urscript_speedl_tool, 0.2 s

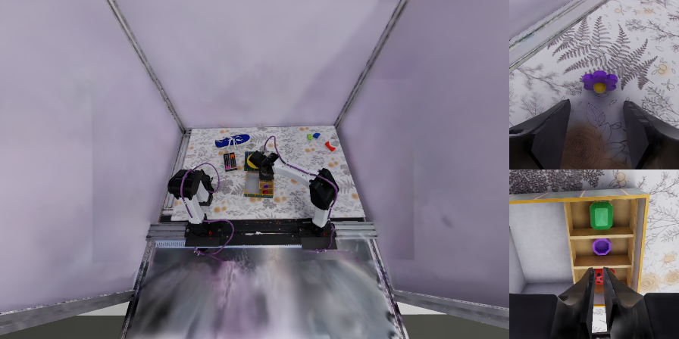R 47 856 438, 4 92 39, 100 0 -10, 10. L -390 933 487, -67 22 71, 73 1 69, 49. Camera 958, -2 86 50, 100 2 0

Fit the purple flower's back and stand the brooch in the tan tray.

speedl(in_tool([0.007, 0.117, 0.011, -0.02, 0.04, -0.01]), a=5) # right
rq_move(228) # right
speedl(in_tool([-0.006, 0.002, 0.020, 0.00, 0.00, 0.00]), a=5) # left
rq_move(104) # left
